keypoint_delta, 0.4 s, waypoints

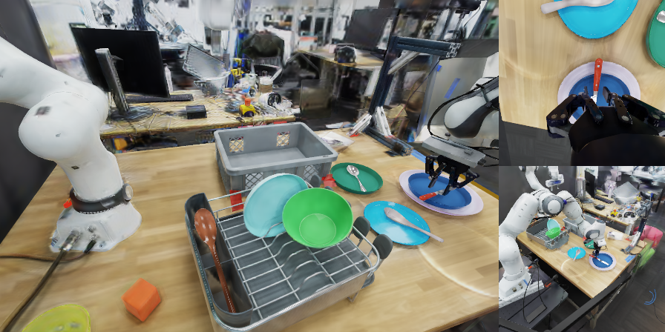R 624 485 612, -1 100 -3, -48 3 88, 40. Camera 545, 1 56 83, 100 -2 0

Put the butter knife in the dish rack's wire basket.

R495531501499502511503499504
